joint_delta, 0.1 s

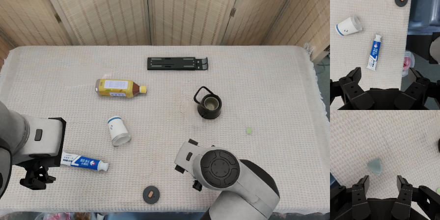R joints 33 -26 -21 -175 -37 153 -56, 298 -163 122, 14 -9 -99, 83 -53 17, 50. L joints -1 -41 0 -155 0 111 45, 318 239 303, -3 0 -100, -100 2 3, 85. Camera 197 -29 856, 39 -3 -92, -7 -100 0

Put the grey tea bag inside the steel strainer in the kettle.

R503509495502497506496500
